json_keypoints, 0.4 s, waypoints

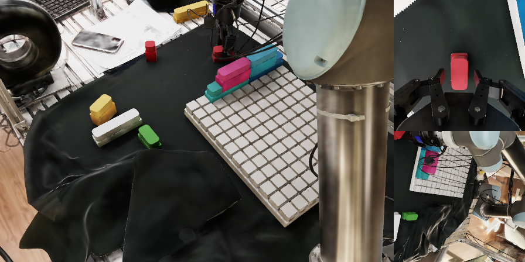R 697 -211 40, -1 0 -100, -87 49 0, 57. Camera 133 387 716, 45 -40 -80, -65 -76 2
{"arm": {"points": [698.1, -210.1, 159.8, 730.7, -229.4, 39.7, 664.1, -191.8, 39.9]}}

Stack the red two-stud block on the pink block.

{"arm": {"points": [698.2, -210.4, 137.1, 730.7, -229.5, 16.9, 664.3, -191.9, 17.2]}}
